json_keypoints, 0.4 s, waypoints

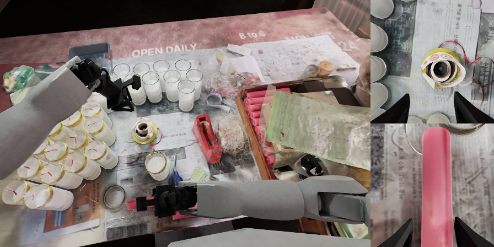R 257 150 32, 9 52 -85, 100 -3 9, 46. L 604 194 210, 3 -37 -93, -100 -9 0, 48. Base. Head -10 62. Camera 172 48 802, 47 -8 -88, -16 -99 0
{"right": {"points": [245.9, 87.0, 133.3, 224.4, 150.6, 28.5, 290.3, 148.7, 34.7]}, "left": {"points": [600.1, 239.1, 321.0, 570.1, 191.1, 209.8, 638.3, 197.3, 209.8]}, "base": [0.0, 0.0, 0.000], "head": [-0.175, 1.081]}

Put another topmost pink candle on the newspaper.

{"right": {"points": [252.3, 65.6, 214.5, 212.6, 137.3, 115.8, 302.9, 134.7, 119.0]}, "left": {"points": [600.0, 239.2, 320.9, 569.6, 191.1, 209.6, 639.1, 197.4, 209.8]}}
